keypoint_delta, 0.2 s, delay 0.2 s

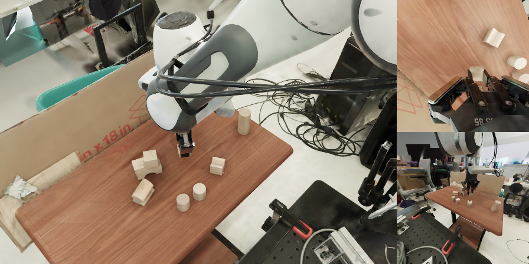R -35 682 551, 1 100 0, 18 0 -98, 28. Camera 736, 0 75 66, 100 0 0

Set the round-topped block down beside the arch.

R497521509503499473493500529
